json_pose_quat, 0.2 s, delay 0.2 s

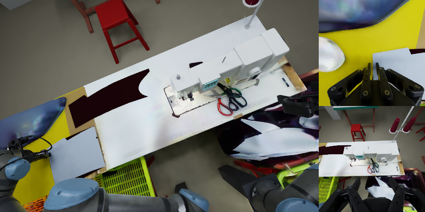R 369 -267 430, 47 0 -88, -1 -100 -1, 88. L 574 776 15, 0 -4 -100, 2 -100 4, 21. Camera 357 61 880, 26 3 -97, -37 -92 -13
{"right": {"position": [0.369, -0.267, 0.430], "rotation": [0.002, -0.970, 0.007, -0.243], "gripper": 0.088}, "left": {"position": [0.574, 0.776, 0.015], "rotation": [0.018, 1.000, 0.011, -0.002], "gripper": 0.021}}

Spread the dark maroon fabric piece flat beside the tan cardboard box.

{"left": {"rotation": [0.019, 1.000, 0.011, -0.002], "gripper": 0.000}}
